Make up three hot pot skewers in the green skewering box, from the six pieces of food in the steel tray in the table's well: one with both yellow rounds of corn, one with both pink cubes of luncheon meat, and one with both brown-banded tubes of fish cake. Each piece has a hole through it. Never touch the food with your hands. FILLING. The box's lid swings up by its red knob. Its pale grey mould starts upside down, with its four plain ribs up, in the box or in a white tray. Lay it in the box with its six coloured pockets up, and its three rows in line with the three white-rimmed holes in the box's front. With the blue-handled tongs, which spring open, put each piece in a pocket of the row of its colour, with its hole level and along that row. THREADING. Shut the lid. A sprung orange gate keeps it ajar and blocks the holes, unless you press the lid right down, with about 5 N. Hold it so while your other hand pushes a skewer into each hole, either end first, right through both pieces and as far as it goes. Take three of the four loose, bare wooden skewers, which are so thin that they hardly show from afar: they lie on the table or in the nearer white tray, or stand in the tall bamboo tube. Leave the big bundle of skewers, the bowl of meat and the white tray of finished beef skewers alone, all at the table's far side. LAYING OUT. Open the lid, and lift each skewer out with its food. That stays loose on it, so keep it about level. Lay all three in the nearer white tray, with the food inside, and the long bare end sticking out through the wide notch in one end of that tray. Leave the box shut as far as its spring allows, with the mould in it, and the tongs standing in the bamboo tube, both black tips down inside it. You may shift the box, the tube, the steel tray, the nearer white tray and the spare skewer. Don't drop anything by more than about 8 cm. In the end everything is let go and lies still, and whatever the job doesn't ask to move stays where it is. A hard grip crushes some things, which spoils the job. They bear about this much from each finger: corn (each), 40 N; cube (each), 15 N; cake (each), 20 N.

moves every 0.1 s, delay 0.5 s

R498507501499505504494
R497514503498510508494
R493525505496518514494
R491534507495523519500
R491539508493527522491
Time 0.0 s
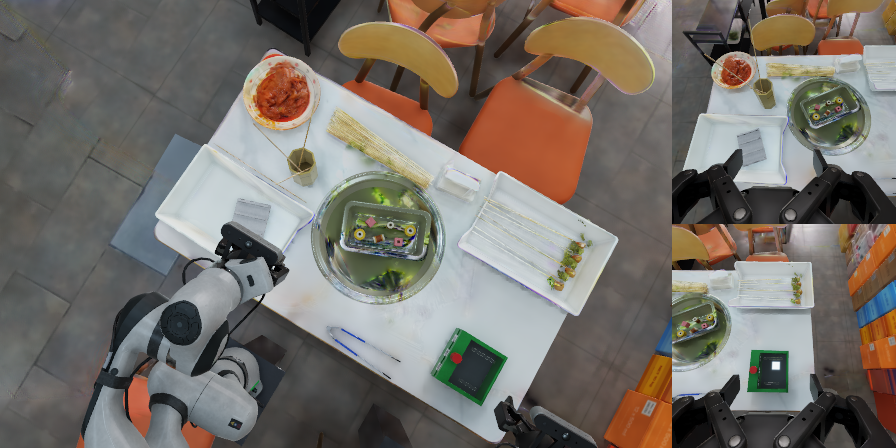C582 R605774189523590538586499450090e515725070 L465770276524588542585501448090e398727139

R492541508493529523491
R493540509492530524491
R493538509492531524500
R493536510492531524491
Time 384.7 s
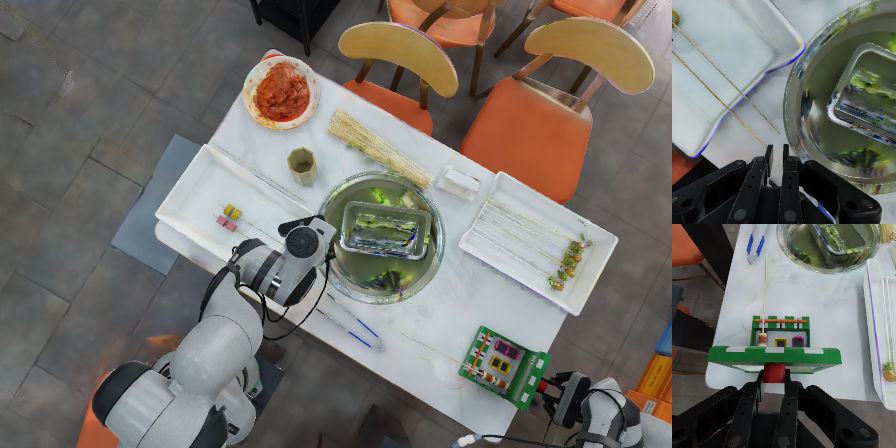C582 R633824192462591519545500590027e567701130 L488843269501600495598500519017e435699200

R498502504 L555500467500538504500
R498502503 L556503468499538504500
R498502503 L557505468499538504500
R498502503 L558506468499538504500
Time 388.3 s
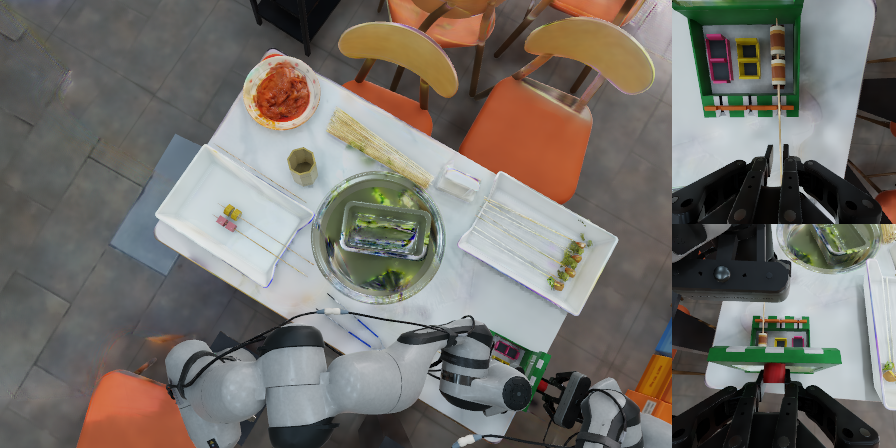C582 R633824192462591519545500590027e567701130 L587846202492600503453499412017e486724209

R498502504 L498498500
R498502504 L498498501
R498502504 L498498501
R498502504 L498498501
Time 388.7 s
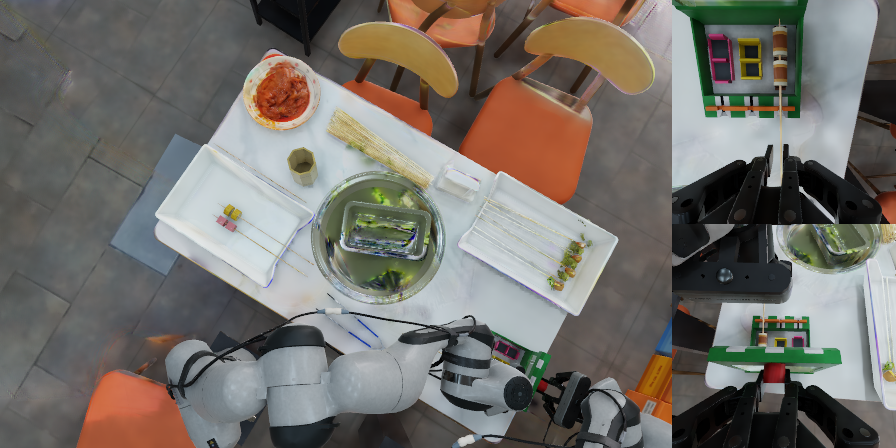C582 R633824192462591519545500590027e567701130 L587846203492600503454499411017e486724209

R498502504 L498498500
R498502504 L498499500
R498502504 L498499500
R498502504 L498500500
R498502504 L498501500
R498502504 L498501500
R498502504 L498501500
R498502504
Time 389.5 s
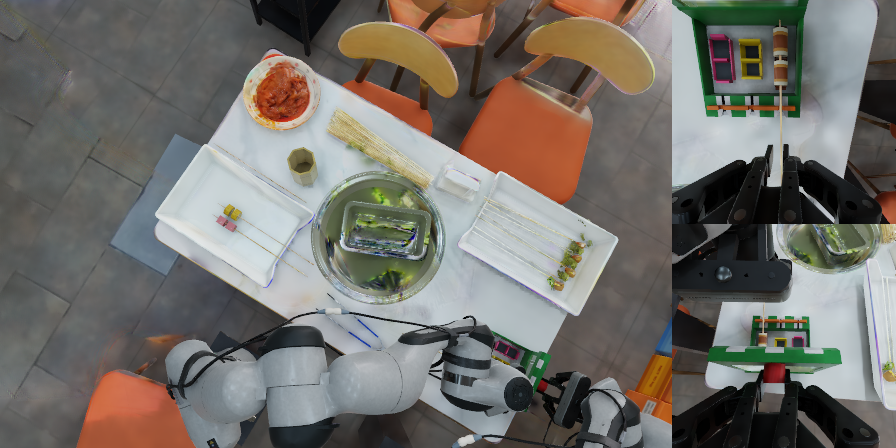C582 R633824192462591519545500590027e567701130 L587845203492600503454499411017e486724209

R498502504
R498502504
R498502504 L499508499
R498502504 L499514498500499499500
R498502504 L499515498
R498502504 L501517499
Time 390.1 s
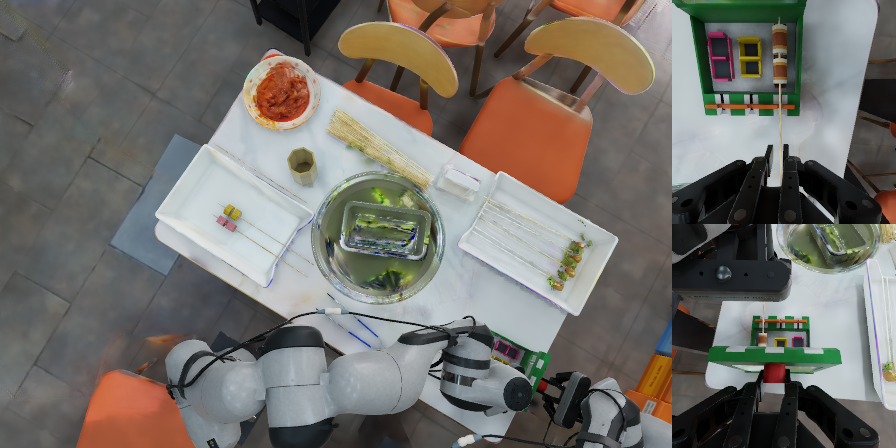C582 R633824192462591519545500590027e567701130 L587845203491600503454499411017e486724209

R498502504 L503517499
R498502504 L504517499
R498502504 L505517499
R498502504 L506518498
R498502504 L507518498
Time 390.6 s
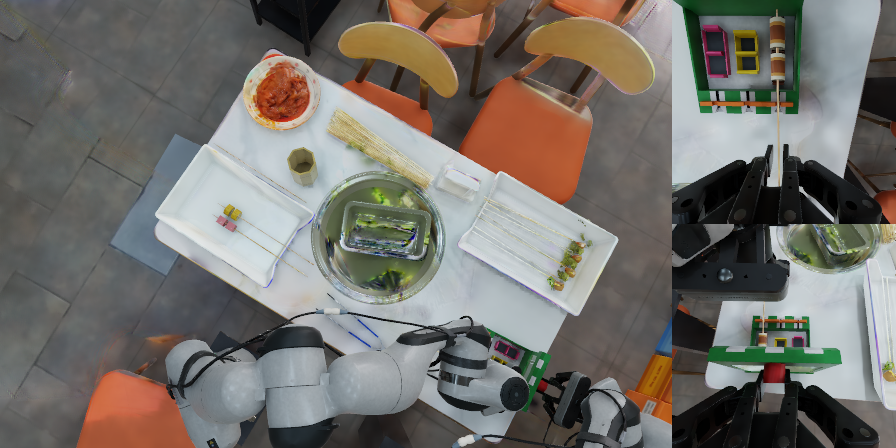C582 R633824192462591519545500590027e567701130 L585848203491600504454499411017e486724208

R498502504 L507518498
R498502504 L508517498
R498502504 L508515498
R498502504 L508512498
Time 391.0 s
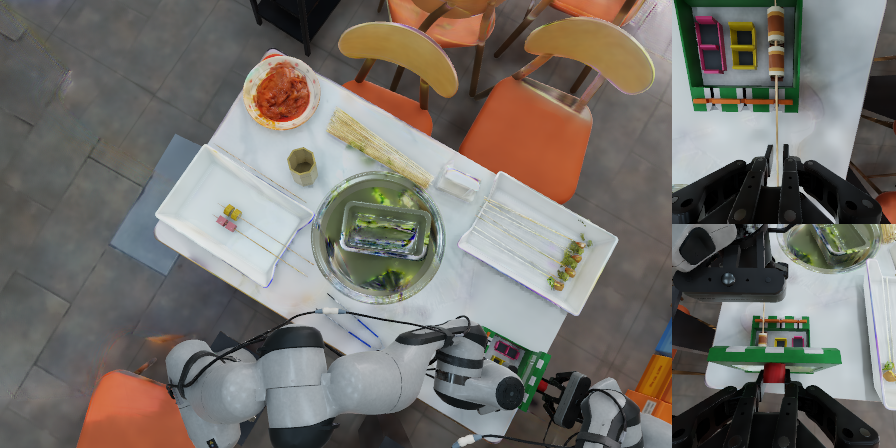C582 R633824192462591519545500590027e567701130 L584850203491600504454500411017e486724208

R498502504 L508509498
R498502504 L508508498
R498502504 L508508498
R498502504 L507507498
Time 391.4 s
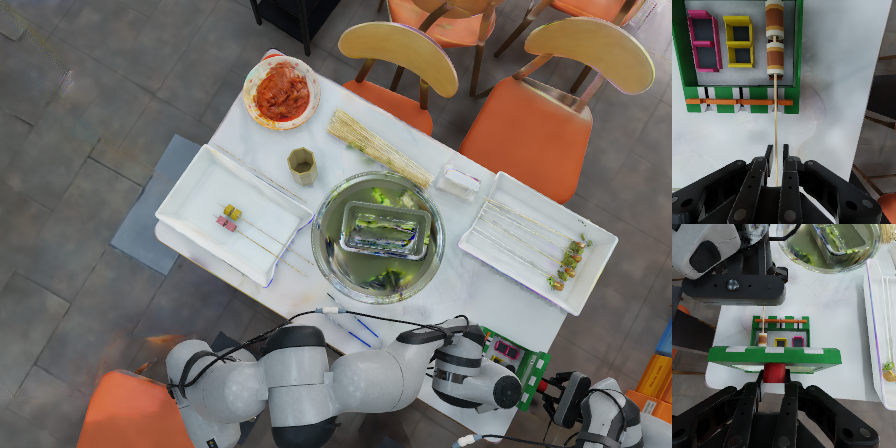C582 R633824192462591519545500590027e567701130 L583853203491600504454500411017e487725209

R498502504 L506506499
R498502504 L505503499
R498502504 L505500500
R498502504 L504498500
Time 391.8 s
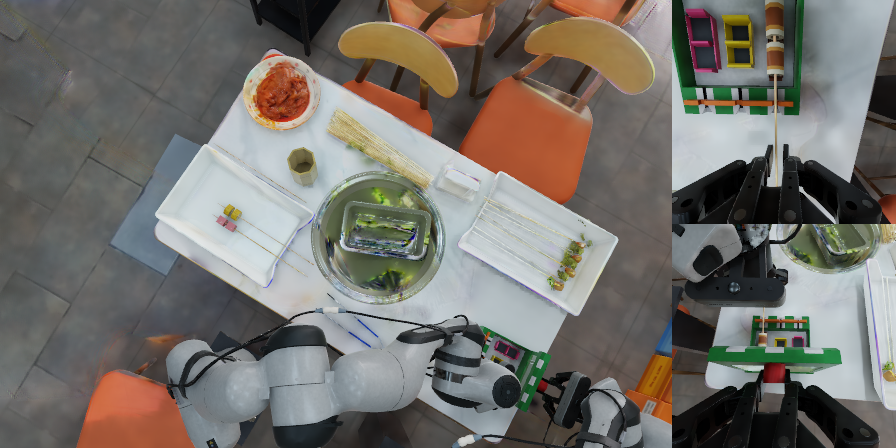C582 R633824192462591519545500590027e567701130 L584854203492600504454500411017e487725209

R498502504 L502498500
R498502504
R498502504 L498499500
R498502504 L497500500
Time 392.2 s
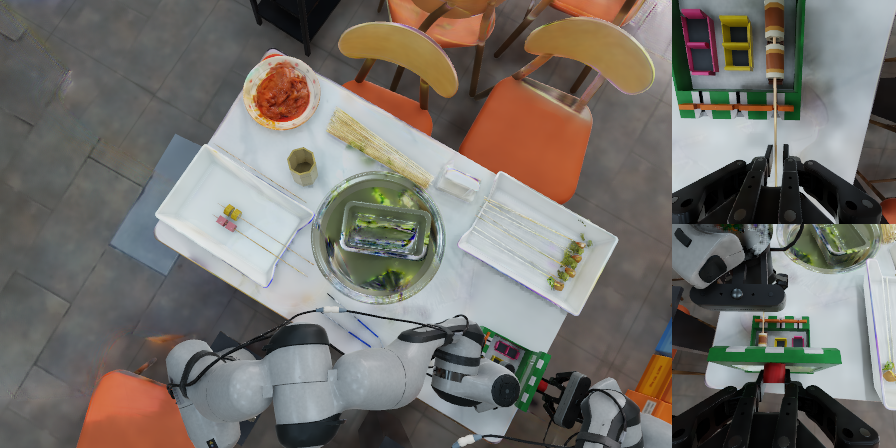C582 R633824192462591519545500590027e567701130 L585856203492600503455500411017e488727209

R498502504 L497500500
R498502504 L497500500
R498502504 L497500500
R498502504 L498500500
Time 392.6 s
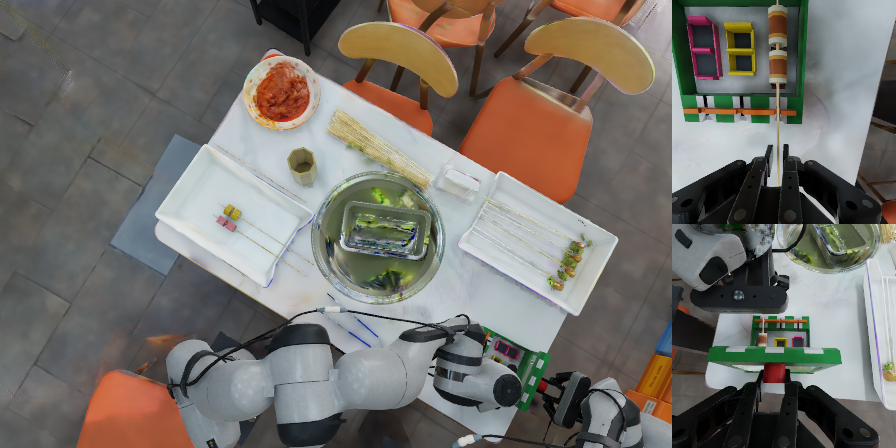C582 R633824192462591519545500590027e567701130 L586856203493600503455500411017e489727209

R498502504
R498502504
R498502504 L499499500500500500484
R498502504 L499499500500500500484
R498502504 L499499500500500500485
R498502504
R498502504
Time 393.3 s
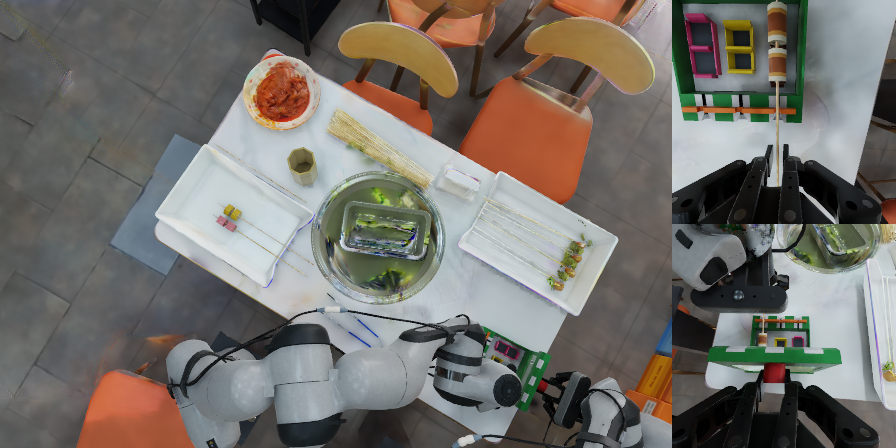C582 R633824192462591519545500590027e567701130 L586856203492600504455500411017e489727209

R498502504
R498502504
R498502504
R498502504
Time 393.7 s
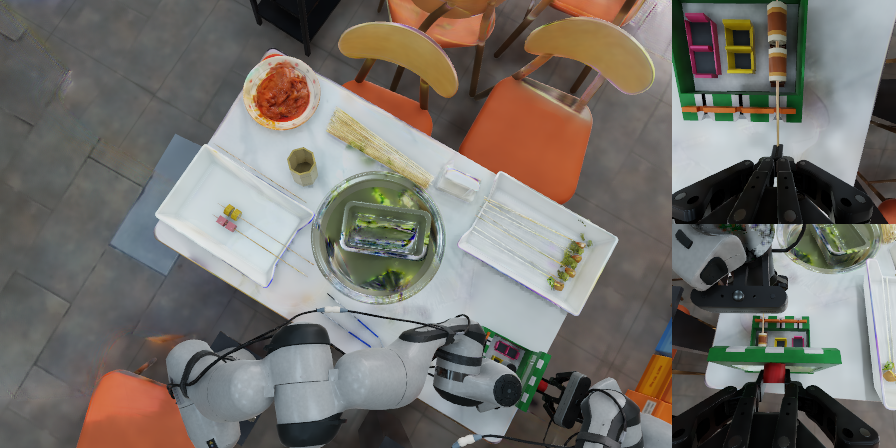C582 R633824192462591519545500590027e567701130 L586856203492600504455500411002e488727209

R498502504
R498502504 L499493500
R498502504 L499486500
R498502504 L498479501
R498502504 L498473502499500499498
R498502504 L493467504497500495498
R498502504 L487463506495500492498
R498502504 L483465506493500490498
R498502504 L481468506493501490498
R498502504 L483479504495501493498
R498502504 L487488501497501495498
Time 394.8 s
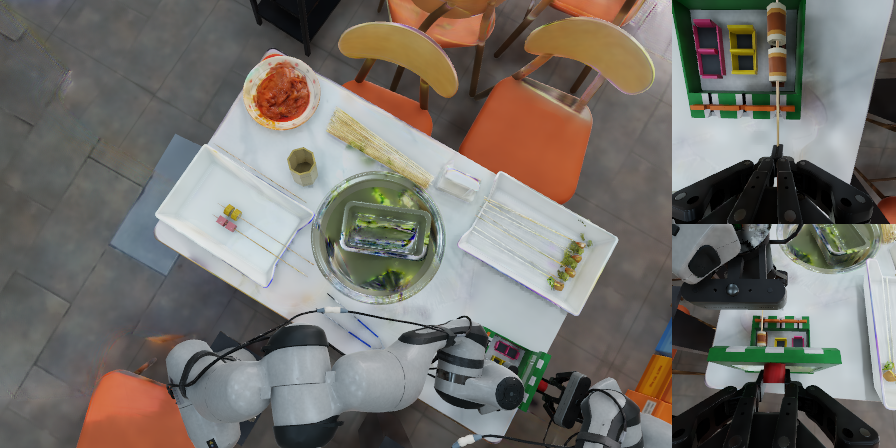C582 R633824192462591519545500590027e567701130 L586852203493600505454501411003e486725209

R498502504 L493495497497501497498
R498502504 L497498495497501497498
R498502504 L500499496496501498498
R498502504 L501498497497501498498
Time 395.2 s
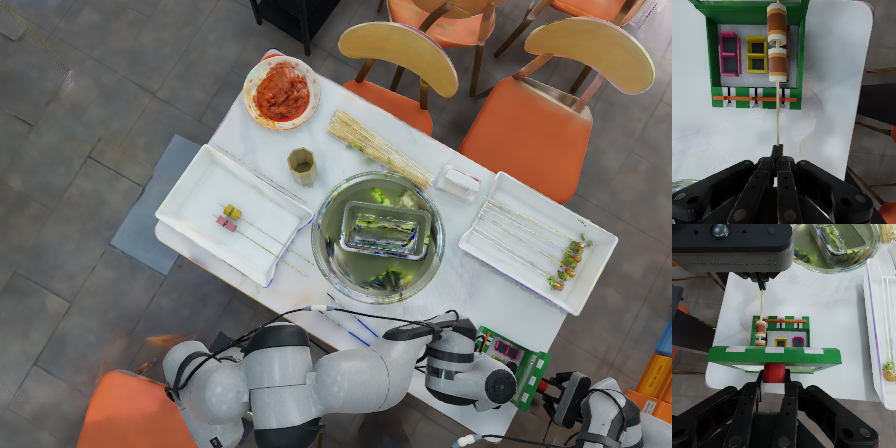C582 R633824192462591519545500590027e567701130 L583842205500600501455501411003e479718209

R498502504 L500498499497501498498
R498502504 L499497500
R498502504 L499498501
R498502504 L498498501
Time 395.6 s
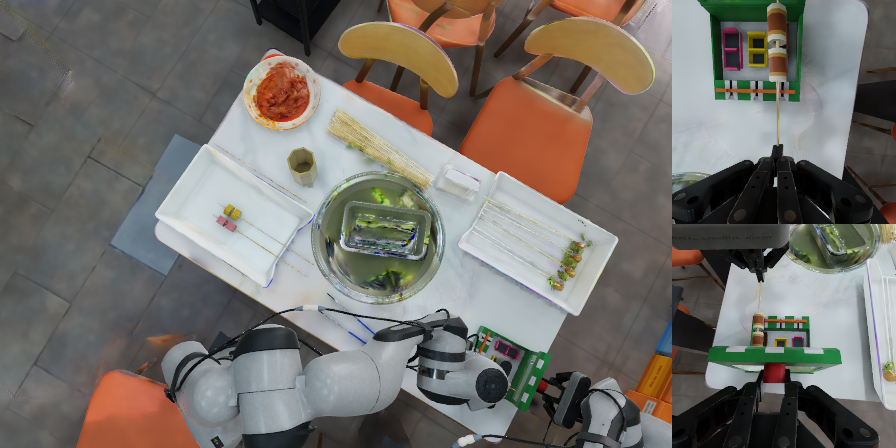C582 R633824192462591519545500590027e567701130 L581841206501600501455501411003e475715209

R498502504
R498502504
R498502504
R498502504
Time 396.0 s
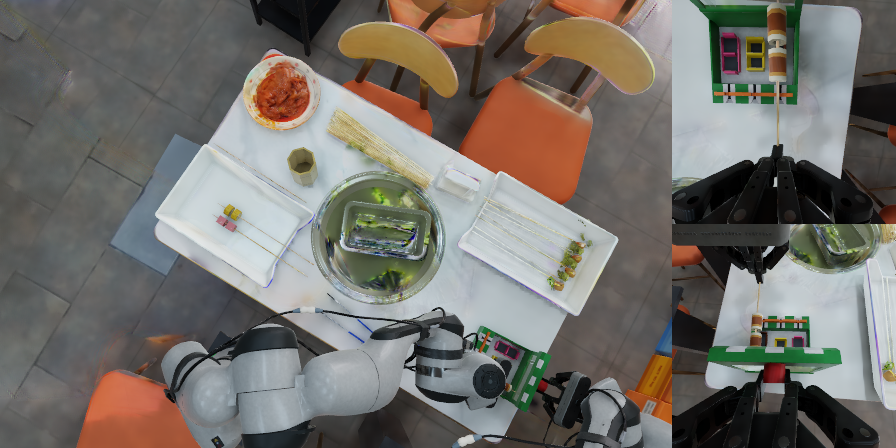C582 R633824192462591519545500590027e567701130 L581840205503600498455499411003e475715209

R498502504
R498502504
R498502504
R498502504
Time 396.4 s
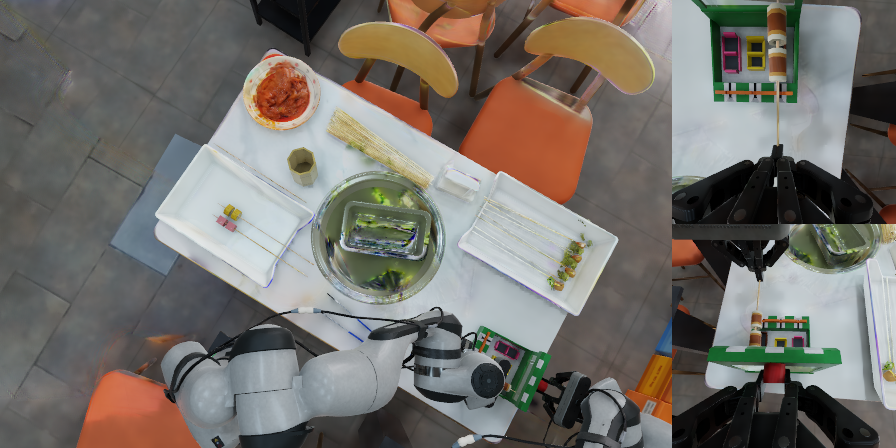C582 R633824192462591519545500590027e567701130 L581840205503600498454500411003e474714209

R498502504
R498502504
R498502504
R498502504
R498502504
R498502504
R498502504
R498502504 L494498505500495500498
R498502504 L487495510500490500498
R498502504 L473490521501480500498
R498502504 L461484530501473500498
R498502504 L450479538502467500498
R498502504 L443477542503463500498
R498502504 L439478543503462500498
R498502504 L439480541503461500498
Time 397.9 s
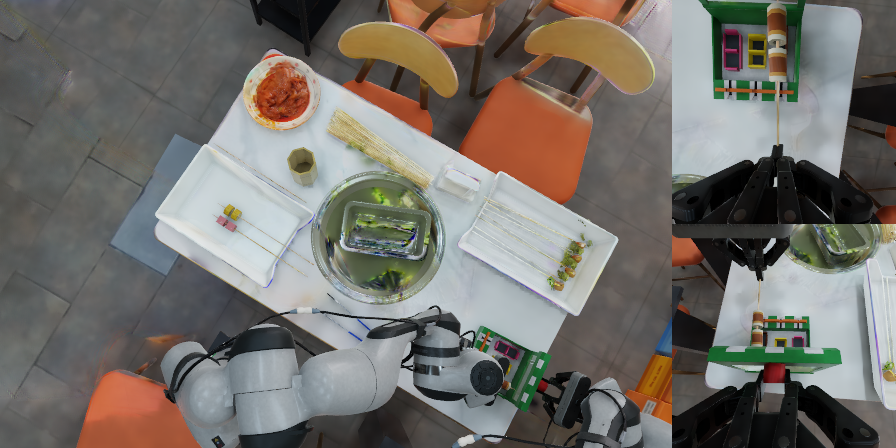C582 R633824192462591519545500590027e567701130 L579840206503600496458498409003e473714209

R498502504 L439483540503461500498
R498502504 L441486540503461500498
R498502504 L442488539502461500498
R498502504 L443490539502461500498
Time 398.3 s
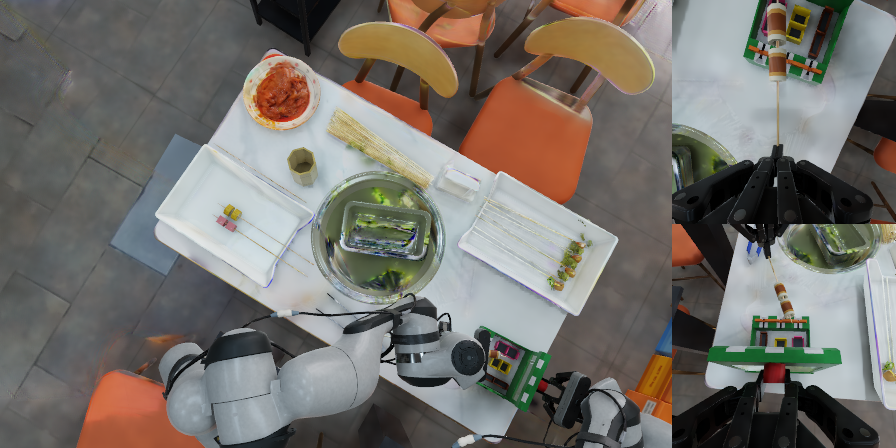C582 R633824192462591519545500590027e567701130 L566836218503600497493497400003e463708206

R498502504 L443491539502461500498
R498502504 L444491538502461499498
R498502504 L445491537502461499498
R498502504 L445491537502461499498
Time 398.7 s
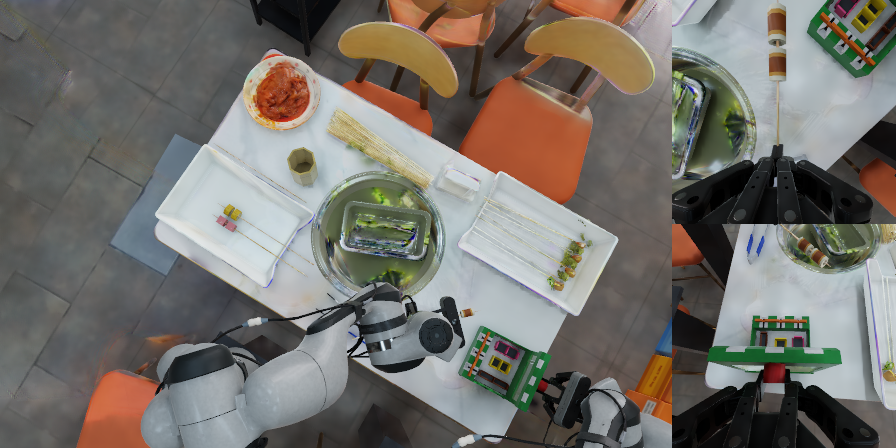C582 R633824192462591519545500590027e567701130 L549833231503600499531498405003e452703201

R498502504 L445491537502461499498
R498502504 L446491537502461499498
R498502504 L446492537502461499498
R498502504 L447493537501461499498
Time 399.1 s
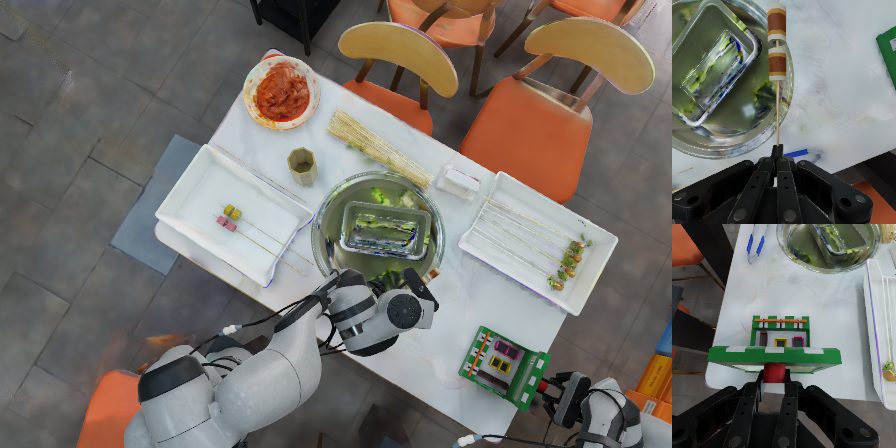C582 R633824192462591519545500590027e567701130 L535832242502600500561499420003e444700198

R498502504 L447493537501461499498
R498502504 L448494537501461500498
R498502504 L448494537501461500498
R498502504 L448495536501461500498
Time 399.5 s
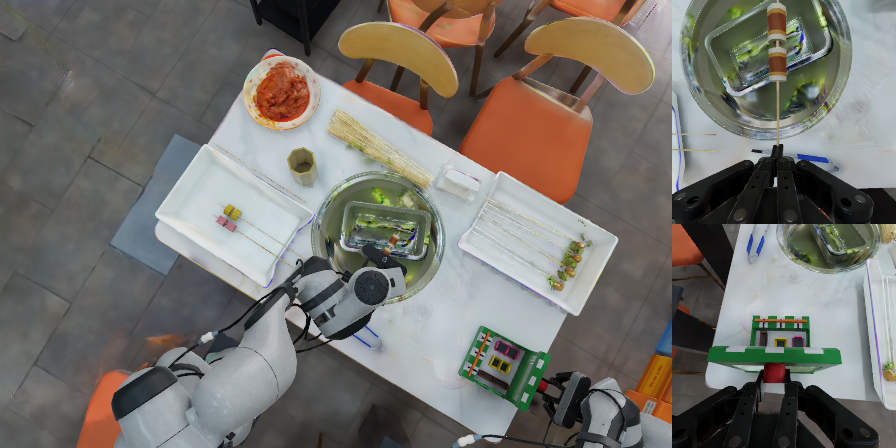C582 R633824192462591519545500590027e567701130 L519831254501600501586499449003e438699195

R498502504 L448495537501461501498
R498502504 L447496537502461501498
R498502504 L447497538502462501498
R498502504 L446499539502462502498
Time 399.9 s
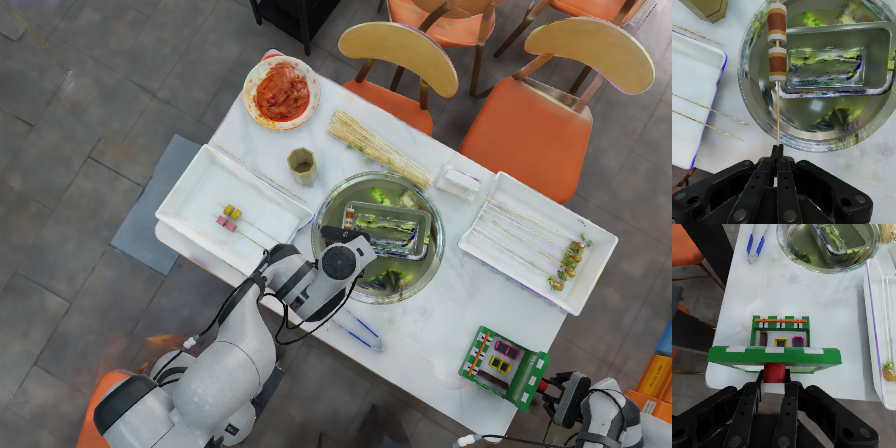C582 R633824192462591519545500590027e567701130 L503831266501600501599499486003e434699193

R498502504 L446503540501463502498
R498502504 L447508541501462503498
R498502504 L449513542500463503498
R498502504 L451518544500464503498
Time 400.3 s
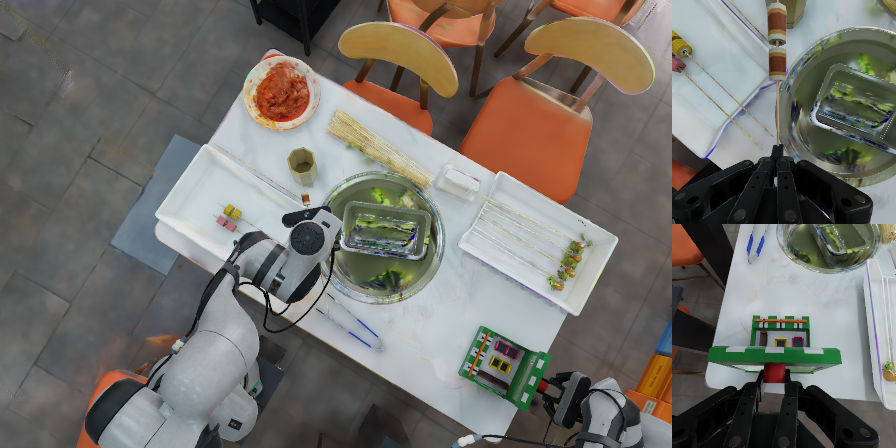C582 R633824192462591519545500590027e567701130 L488831278501600501597498525003e432699194

R498502504 L461525540500470503498
R498502504 L469531535500476503498
R498502504 L481533525499485503498
R498502504 L490534518499491503498
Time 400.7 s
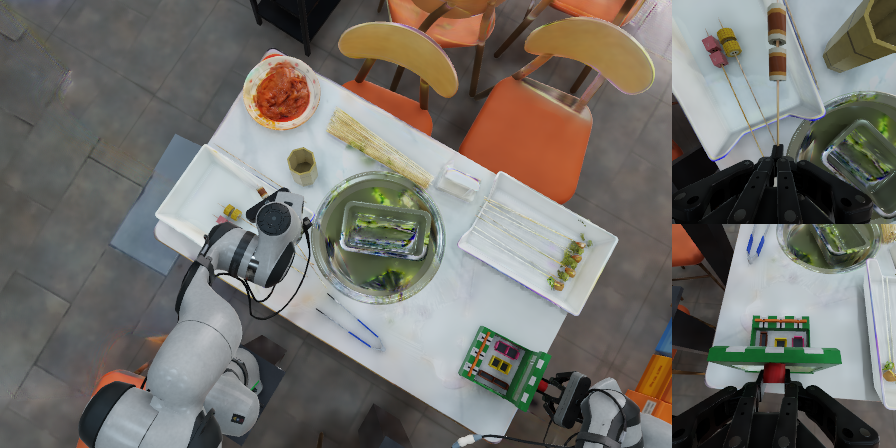C582 R633824192462591519545500590027e567701130 L471831288501600502580498560003e432699196

R498502504 L496529513500495503498
R498502504 L498524511500497503498
R498502504 L499515509500498503498
R498502504 L499507509500499503498
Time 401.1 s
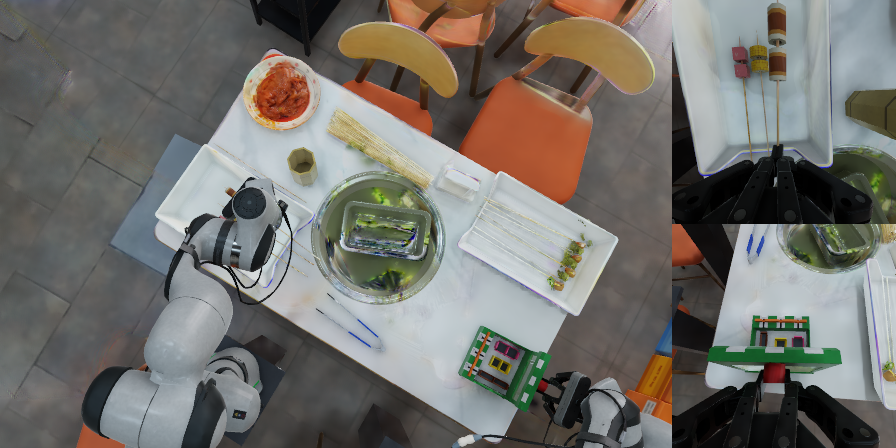C582 R633824192462591519545500590027e567701130 L459838297501600502559498581003e433700205

R498502504 L499502509501499503498
R498502504 L499500508501499503498
R498502504 L498500507
R497502504 L498500507
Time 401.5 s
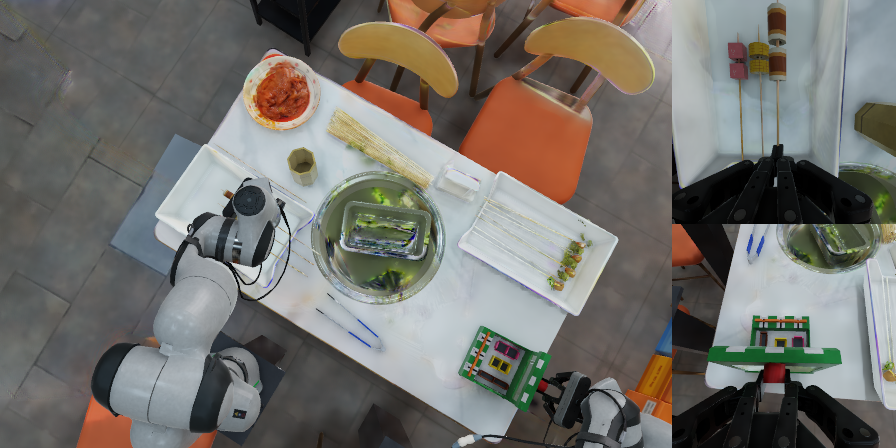C582 R633824192462591519545500590027e567701130 L458847299501600501555499583003e435702213

R497502504 L499500506
R498502504 L500501504
R497502504 L501502502
R497502504 L501501500
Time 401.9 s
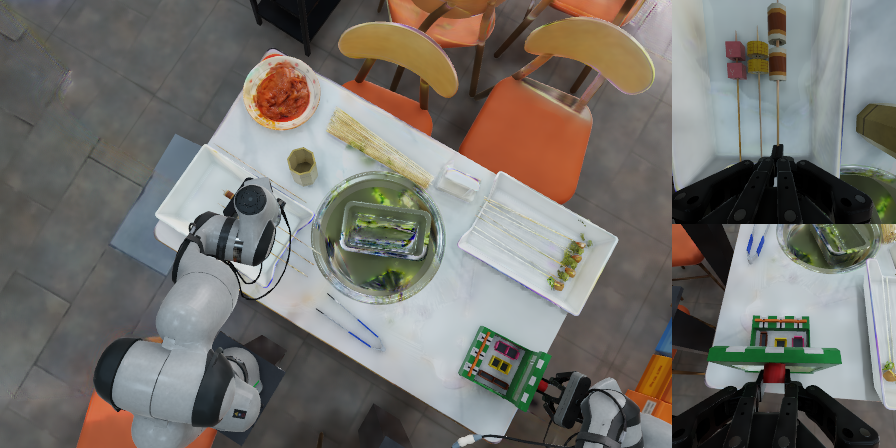C582 R633824192462591519545500590027e567701130 L458848299500600501555499584003e435702215

R497502504
R497502504
R497502504 L499499498
R497502504 L499499498
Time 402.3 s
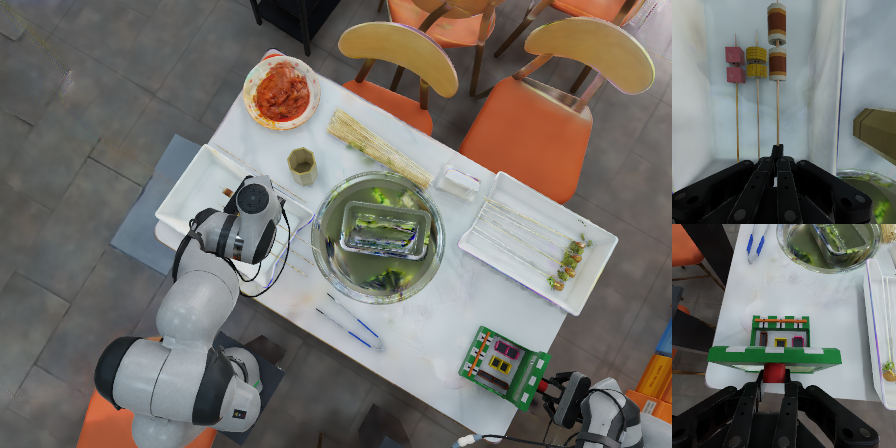C582 R633824192462591519545500590027e567701130 L457847301498600502554500584003e435702215

R497502504 L499499498
R497502504 L499499498
R497502504 L499499498
R497502504 L499499499
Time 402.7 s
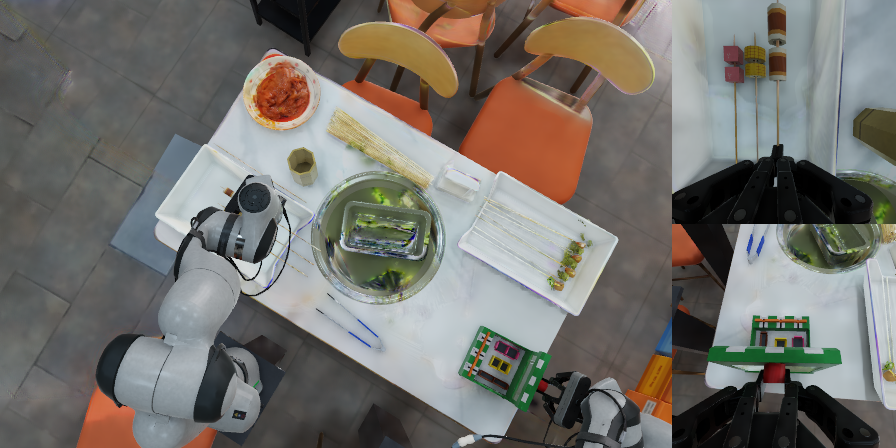C582 R633824192462591519545500590027e567701130 L458848301498600501554500584003e436703217

R497502504
R497502504
R497502504
R497502504
R497502504
R497502504
R497502504
R497502504 L500506499
R497502504 L500514499
R497502504 L500522499500500499498
R497502504 L500528499
R497502504 L501530500500500498498
R497502504 L501529501499500497498
R497502504 L501526502499500496498
R497502504 L502522503499500495498
R497502504 L502517505499500495498
R497502504 L503516506499500495498
R497502504 L504515506499501494498
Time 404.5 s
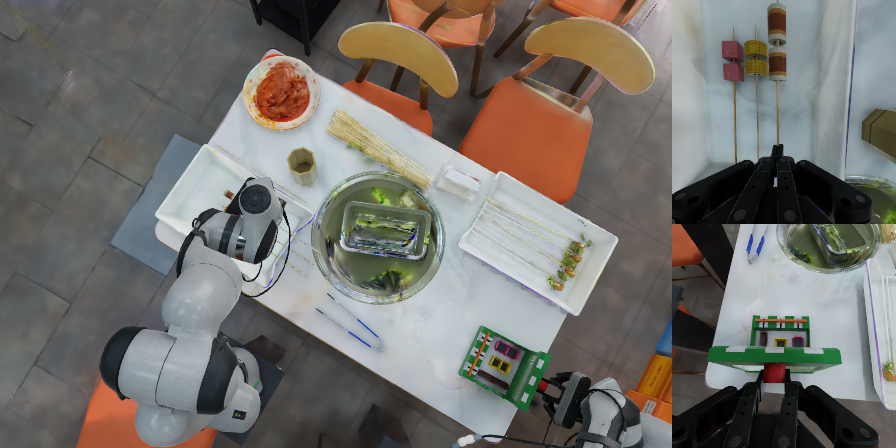C582 R633824192462591519545500590027e567701130 L457853300497600500554501584003e436704220

R497502504 L505516506499501494498
R497502504 L505515506499501495498
R497502504 L505513506500500496498
R497502504 L505511506501500496498
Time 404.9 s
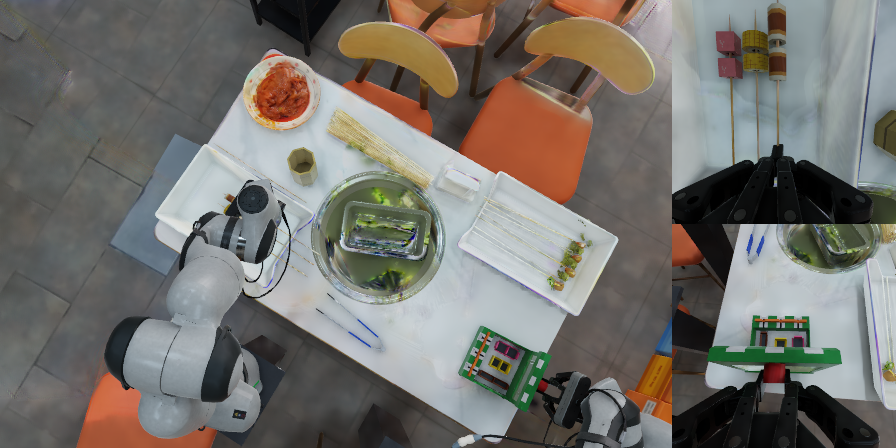C582 R633824192462591519545500590027e567701130 L456858299500600498554502584003e437705224

R497502504 L506509505501500497498
R497502504 L505508505501500497498
R497502504 L505507505
R497502504 L504507504
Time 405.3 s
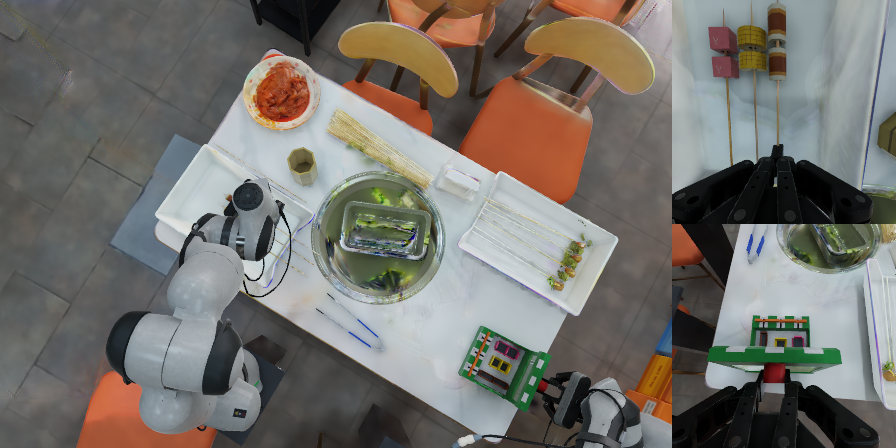C582 R633824192462591519545500590027e567701130 L456860299503600496554502584003e437706226

R497502504 L502506503
R497502504 L501503502
R497502504
R497502504
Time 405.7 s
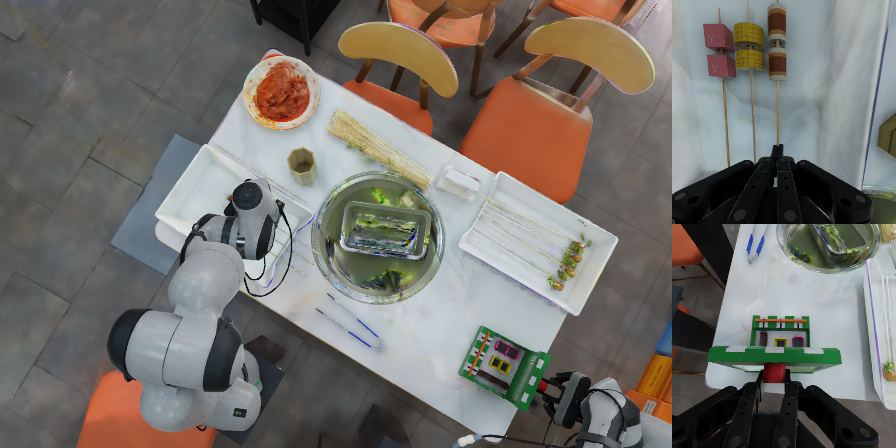C582 R633824192462591519545500590027e567701130 L457861300504600496554501584003e437707227

R497502504 L500498499
R497502504 L500498498
R497502504 L500498498
R497502504 L500498498
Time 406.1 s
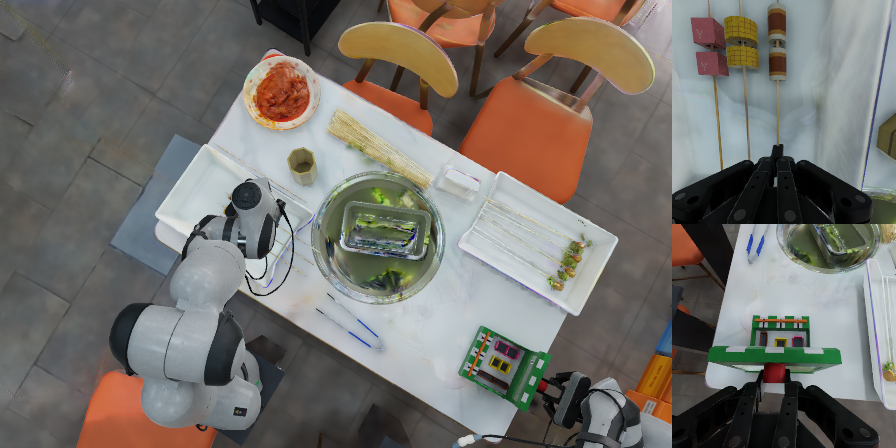C582 R633824192462591519545500590027e567701130 L457863301505600496554500584003e438708229

R497502504 L500498498
R497502504 L500498498
R497502504 L500498498
R497502504 L500498498
R497502504 L500498498
R497502504 L500498498
R497502504 L500498498
R497502504 L500498498
R497502504 L500499498
R497502504 L500499498
R497502504 L500499498
R497502504 L500500498
R497502504
R497502504
R497502504
R497502504
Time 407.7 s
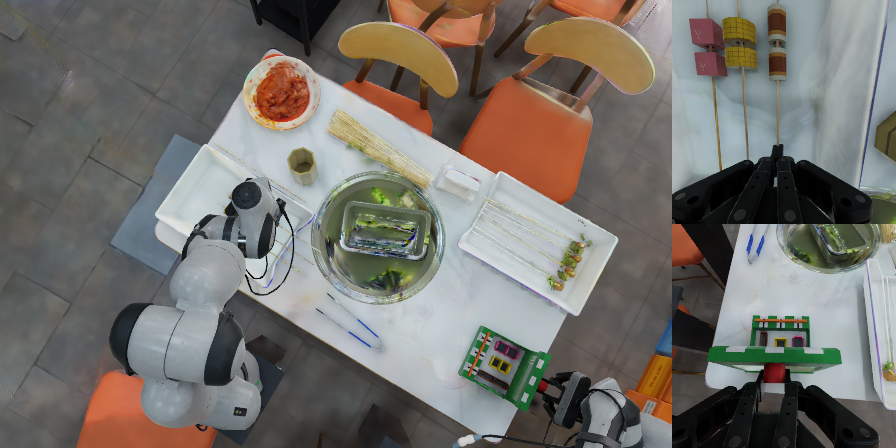C582 R633824192462591519545500590027e567701130 L458862301506600497554500584003e438708229

R497502504
R490501507499502499500 L500500500500500500514
R483499510498503497500 L500500500500500500514
R474501515497503495500 L500492500500500500514
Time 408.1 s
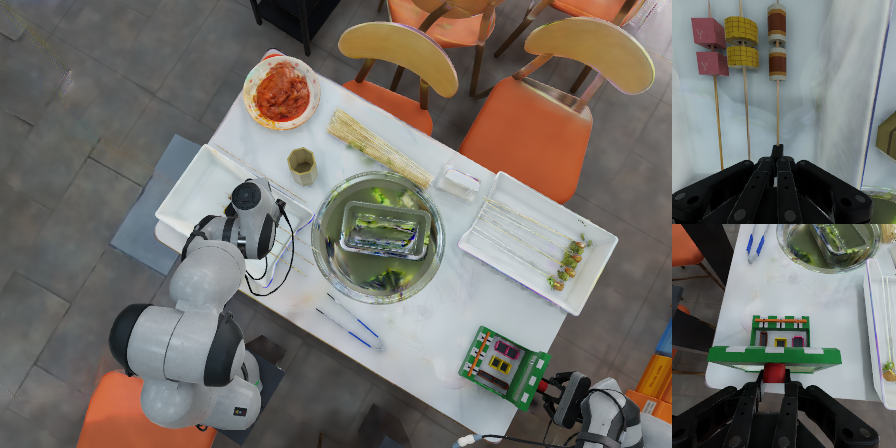C582 R633824192462591519545500590027e567701130 L457862300506600496554500584003e437708229

R465503518497503493500 L500484500
R458506520498503493500 L499469500
R453510522499503494500 L499458500
R457511519500502496500 L498461500
R459514517500502496500 L497457501
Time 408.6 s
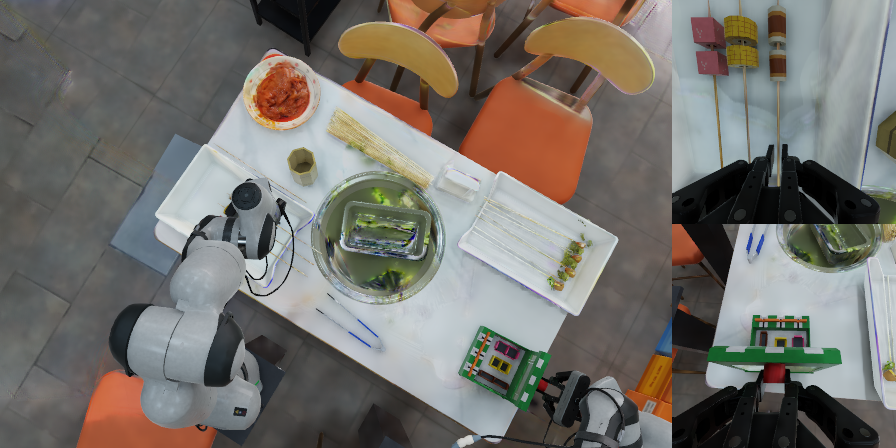C582 R633824193464592517545501590027e566701129 L458862300506600496554500584017e437707228

R461516515499501496500 L495457500
R467515512499501496500 L494465500
R467518512499501495500 L494469501
R467520512499501494500 L494474502500499503500
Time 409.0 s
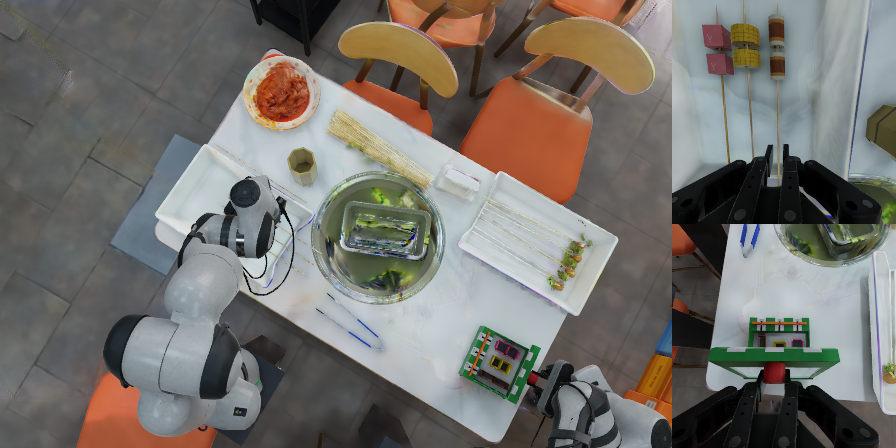C582 R627824196471595513546501589027e562700126 L459855300506600496555500584017e436705223

R467524511498501493500 L493484502500499503500
R468527511498501492500 L493491503500498503500
R472528510498501492500 L493497504500498503500
R476527508498501493500 L493500504500498503500
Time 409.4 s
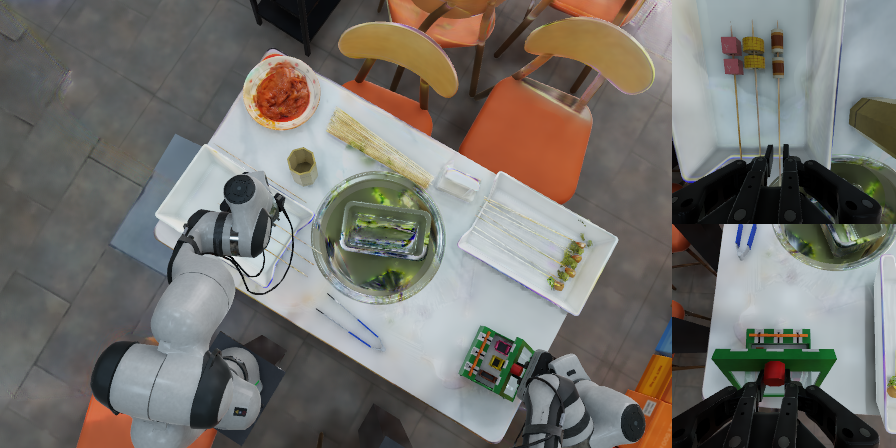C582 R619827201475596511546502589027e560700124 L459843300508600496555499583017e434702213

R481523507498501494500 L493501504500498503500
R485521505498501496500 L493501504500498503500
R489518504498500496500 L495501504500499503500
R491517503499500497500 L497501504
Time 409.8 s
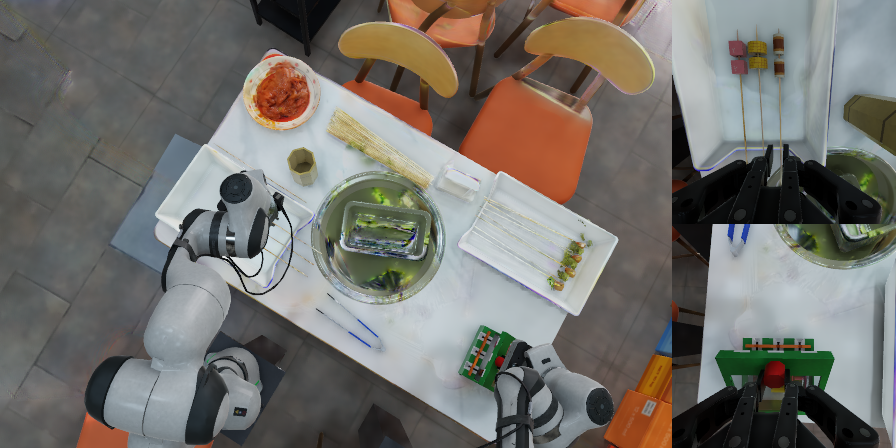C582 R611835204482598508546501589027e559700126 L459837299508600496555498583017e433700208

R492515502499501497500 L499501503
R494511501 L500501503
R495510500 L501501503
R496510500500501498500 L501501503
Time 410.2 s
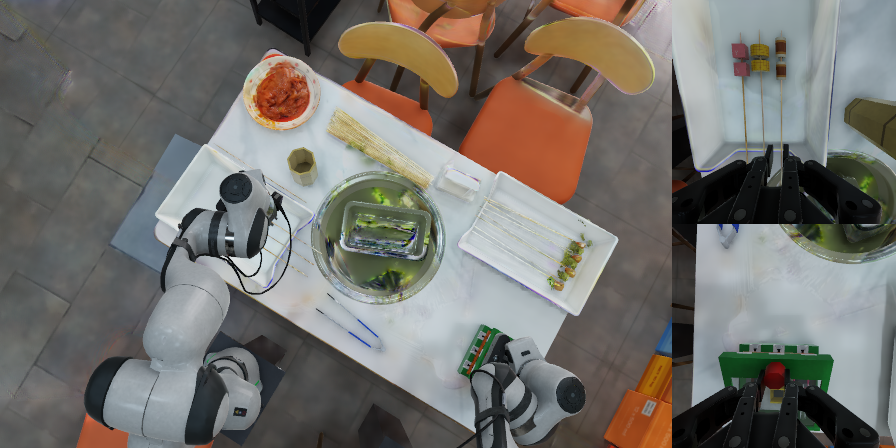C582 R607840206487599506546501589027e558700129 L458837300507600497554499584017e433700208

R496511499500501497500 L501502502
R496511499500501497500 L500502502
R497509499 L500503501
R498507498 L500502501
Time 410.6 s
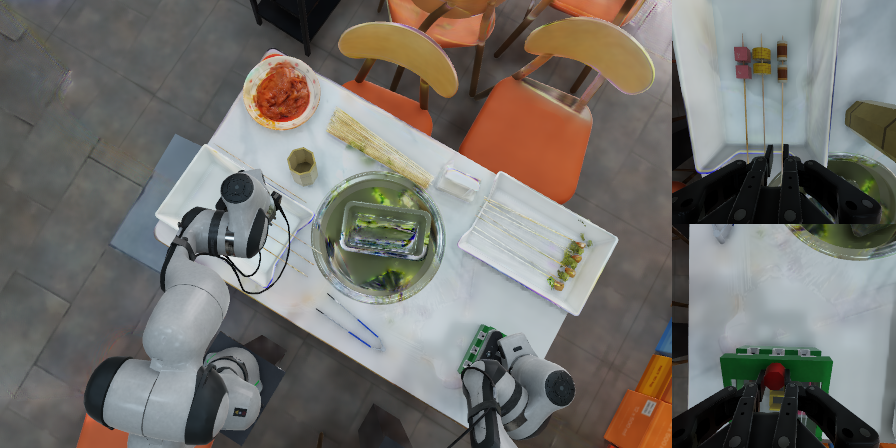C582 R606844207489599504546501589027e559700132 L457837300506600497554500584017e433700208

R498504498
R499503498
R499502498
R499502498
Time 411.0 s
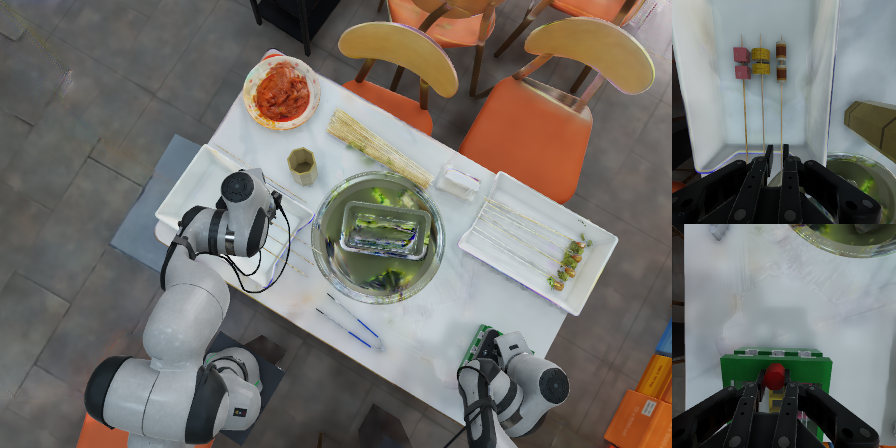C582 R605846207491599504546501589027e559701133 L458837300506600497554500584017e433700208

R499502498
R499502498
R499502498500501499517 L506500492500500500507
R499502498500501499517 L512500485500500500507
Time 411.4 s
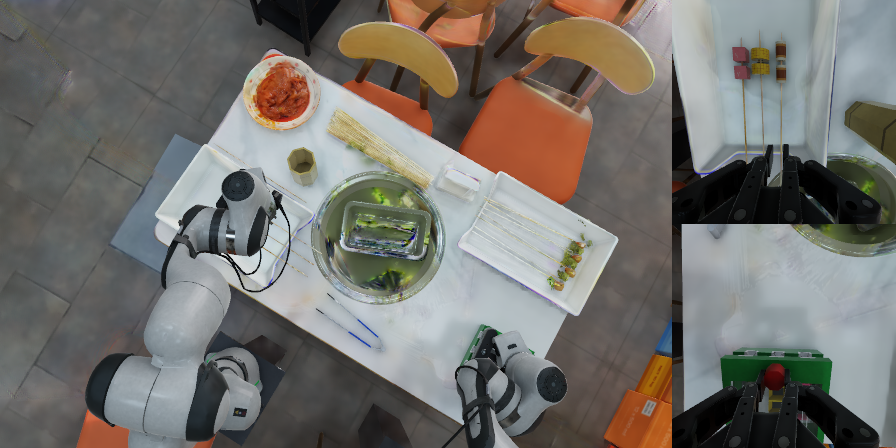C582 R605846207491600504546501589027e559701134 L458837301505600496554500584017e433701209

R500493497500501499517 L524501469501501501507
R496486493 L534502455
R496467491 L542501442502502501512
R495449489 L545499435503502501512
R495432489 L545498432504501500511
R493424488 L545498432504501499500
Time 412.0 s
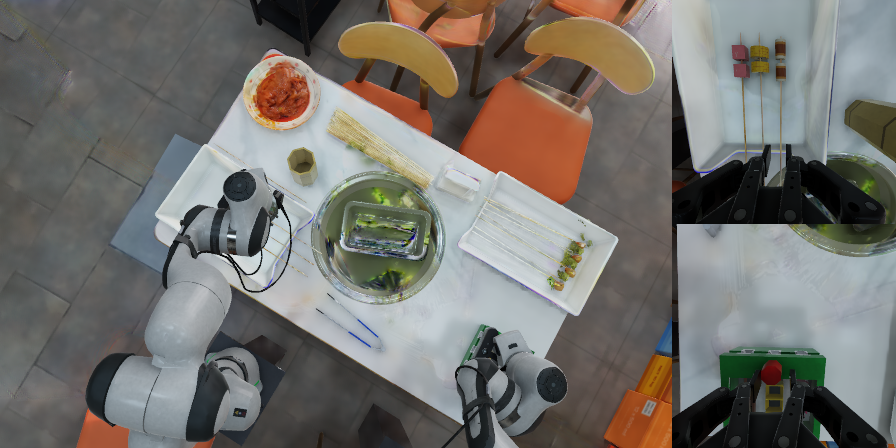C582 R606846209493600505546499589042e559701134 L459838300505600496554501584023e433701209

R490435485 L544498432504500499511
R488449485 L544499433504500499511
R487471485 L544500435504500499510
R487488486 L544501436504500498500
